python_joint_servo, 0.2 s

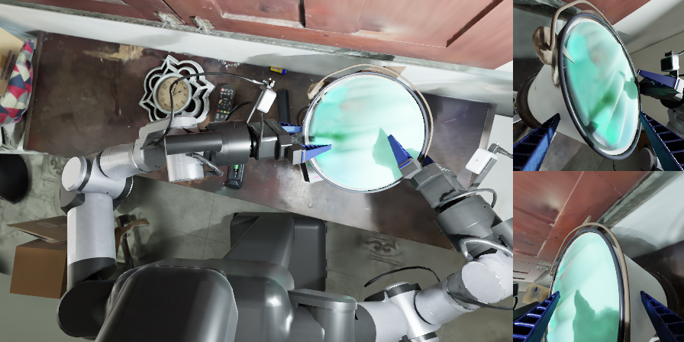R joints 7 -35 -60 -123 -97 88 -63, 325 -383 315, 81 40 -43, -12 -60 -79, 103. L joints -68 32 -46 -109 73 47 32, 339 -202 327, 13 -90 -43, -43 -44 79, 103. Camera 296 -200 1038, -4 17 -98, -1 -98 -17
right.servo_j([0.121, -0.615, -1.043, -2.140, -1.685, 1.533, -1.107])
right.gripper.move(0.103)
left.servo_j([-1.187, 0.561, -0.811, -1.895, 1.268, 0.827, 0.554])
left.gripper.move(0.103)

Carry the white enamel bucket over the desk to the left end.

right.servo_j([0.061, -0.622, -0.971, -2.214, -1.706, 1.515, -1.065])
left.servo_j([-1.124, 0.685, -0.730, -1.982, 1.377, 0.809, 0.626])
